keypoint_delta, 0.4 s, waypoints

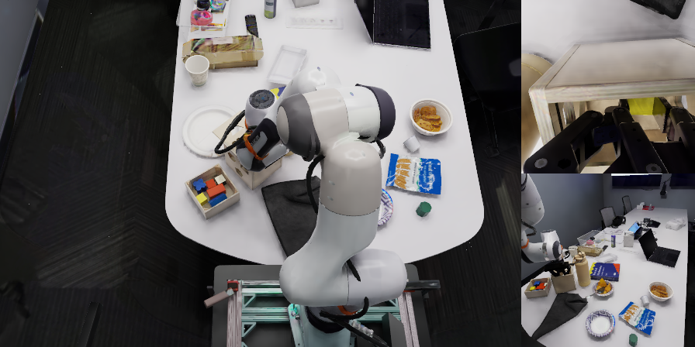R 2 1284 731, -2 100 4, -79 1 -61, 29. Camera 1378, 1 89 46, 100 -1 0

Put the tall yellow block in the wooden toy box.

R501501501481501484519500514
